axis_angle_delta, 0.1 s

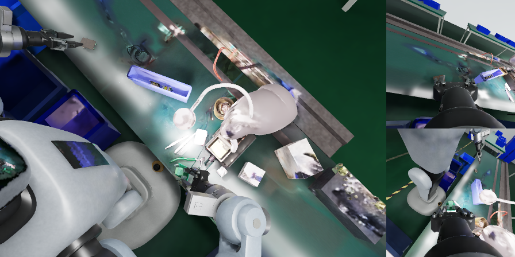R 233 -169 220, -9 51 -85, 82 52 23, 32. L 264 480 134, 71 -18 -68, 8 -94 33, 69. Camera 247 -193 1010, 13 14 -98, 74 -68 0

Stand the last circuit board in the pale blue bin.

right position: -0.4 3.1 1.3; rotation: -0.34 -0.19 0.92 7.9; gripper: 1.5
left position: -0.7 2.9 -1.9; rotation: 0.16 -0.82 -0.55 7.3; gripper: 7.0
